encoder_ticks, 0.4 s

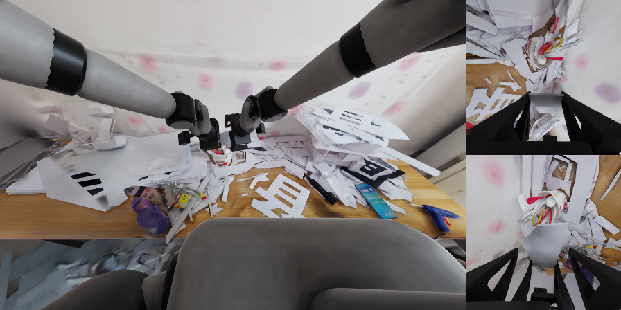R joints -119 12 -118 -94 -118 -3 2, 483 69 262, 48 44 -76, -76 -21 -61, 89. L joints -115 44 -118 -108 -124 -18 2, 472 123 256, 58 -21 -79, 81 14 57, 52. Torso joints 600. Base. Camera 62 58 588, 70 0 -71, 0 -100 1
695,2188,704,979,707,2018,2074,89,743,2547,701,815,638,1843,2068,52,600,0,0,2048

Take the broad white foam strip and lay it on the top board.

671,2213,697,950,707,2029,2074,90,734,2570,683,814,611,1855,2071,42,600,0,0,2048
